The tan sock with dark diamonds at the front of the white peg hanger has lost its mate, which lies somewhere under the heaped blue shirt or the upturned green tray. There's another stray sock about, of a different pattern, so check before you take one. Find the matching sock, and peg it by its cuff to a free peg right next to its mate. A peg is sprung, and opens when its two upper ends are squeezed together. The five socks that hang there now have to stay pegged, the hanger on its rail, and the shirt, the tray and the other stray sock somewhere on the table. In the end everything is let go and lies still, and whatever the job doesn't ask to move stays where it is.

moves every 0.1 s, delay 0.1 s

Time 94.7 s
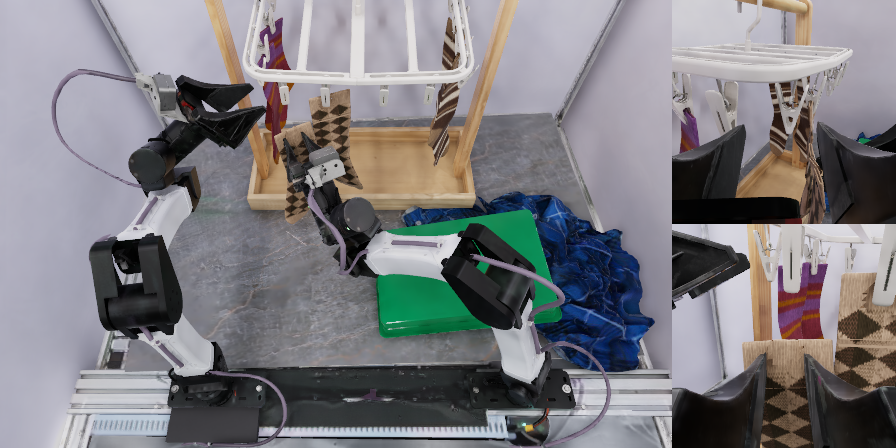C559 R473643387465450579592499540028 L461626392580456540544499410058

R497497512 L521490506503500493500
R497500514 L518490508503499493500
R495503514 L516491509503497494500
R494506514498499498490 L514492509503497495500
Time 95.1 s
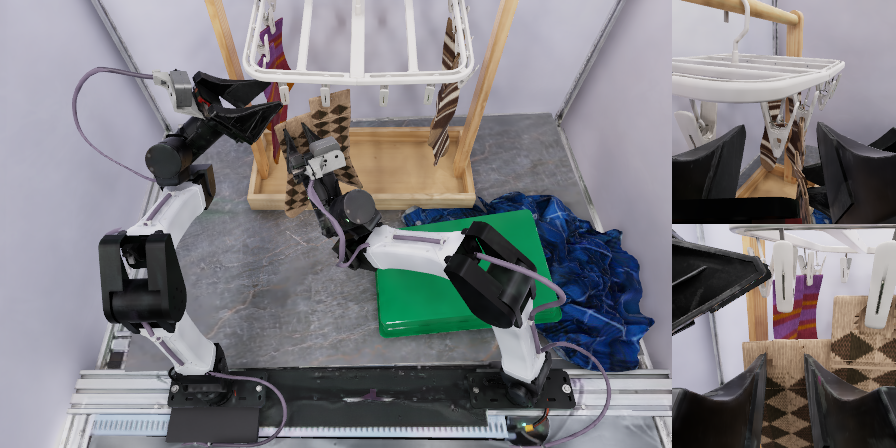C559 R474639390467448579592500539028 L468624393579451536541498409058

R492508513498498498490 L511493509503497496500
R491512512497498498490 L507495508503497496500
R491514512497498497490 L505497508502497497500
R491514513497498497490 L505497506502497498500
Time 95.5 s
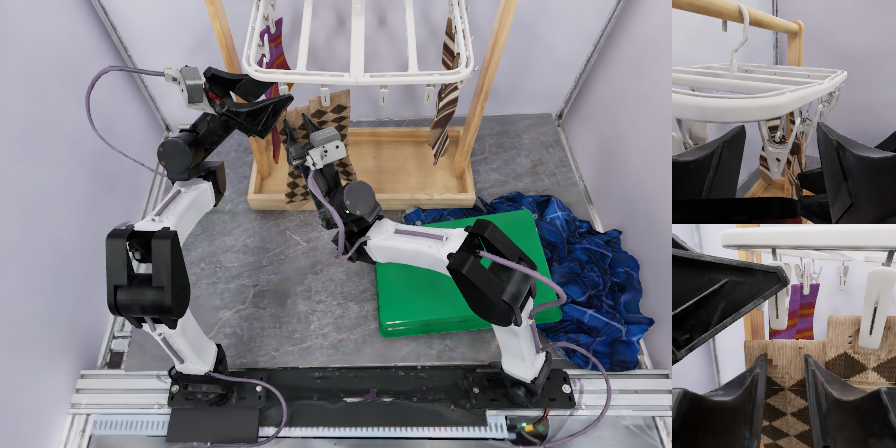C559 R474636392467448579592500539028 L473622395577447536541498409058

R492513513497498497490 L504496504502498498500
R492512513498498498490 L502496502502498499500
R492512513498498498490 L500498502
R491513512498498498490
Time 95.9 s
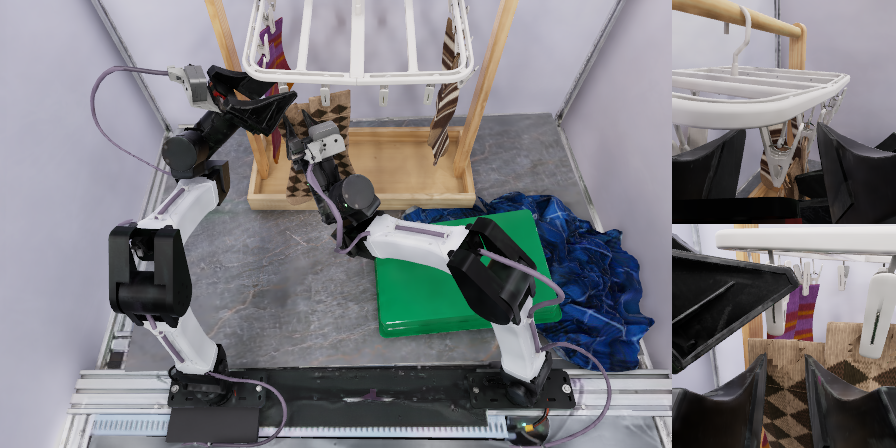C559 R474635394467448579592499539028 L474622396576446536542498409058

R492515510497498498490 L500499501502499500471
R492515508497498498490 L500499501502499500471
R493515507497498498490 L500499500502499500480
R493514506498498499490
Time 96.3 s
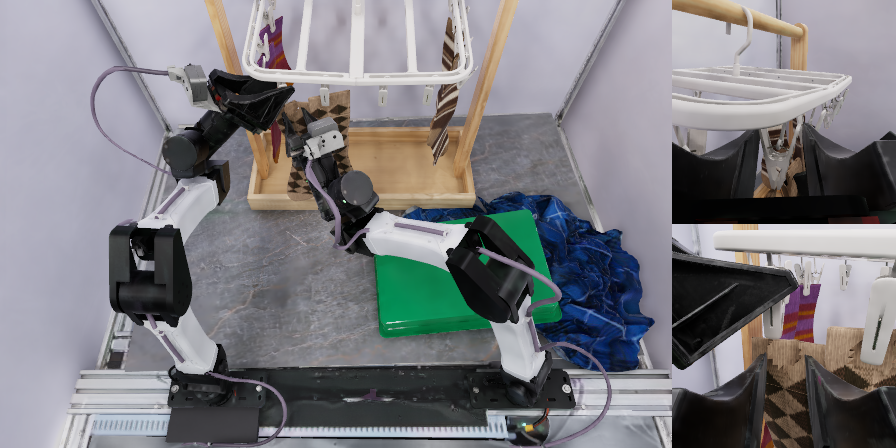C559 R474635395466448579592499539028 L474622396576446537542498409033

R494514506
R495513505
R497509504 L500499499501500499468
R499503501
